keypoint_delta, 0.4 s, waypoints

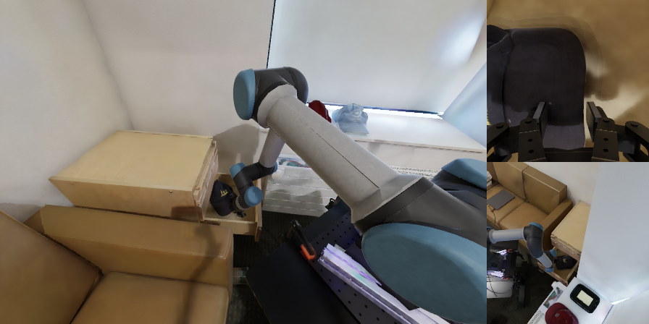R -15 790 554, -31 86 40, 53 50 -68, 38. Camera 500, 3 64 77, 100 -5 0

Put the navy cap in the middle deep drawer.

R490509524522534475554516433
